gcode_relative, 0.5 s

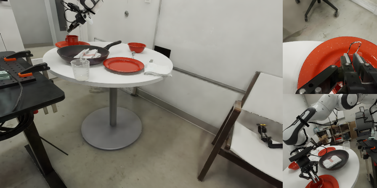R 570 397 122, -53 48 -70, 70 71 -5, 12. Camera 15 -763 336, 69 50 -52, 64 -76 11

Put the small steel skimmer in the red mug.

G91 G1 X0.1 Y-0.1 Z0.5 A-0.2 B-0.1 C-0.1 S0.3
